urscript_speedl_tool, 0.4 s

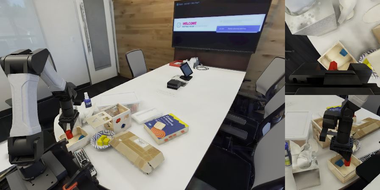R -435 530 615, -14 99 9, 99 14 9, 29. Camera 640, -1 45 89, 100 2 0

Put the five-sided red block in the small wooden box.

speedl(in_tool([-0.022, 0.011, 0.074, 0.00, -0.07, 0.01]), a=5)
rq_move(216)
